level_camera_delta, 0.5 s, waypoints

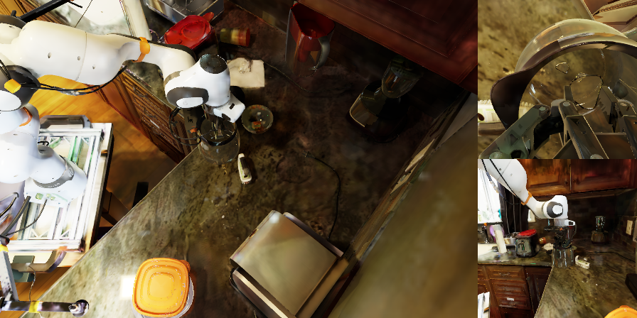R -71 968 585, -3 100 0, -20 -1 98, 33. Camera 1446, 0 90 45, 100 0 0

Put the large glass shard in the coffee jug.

R500504498499499497468
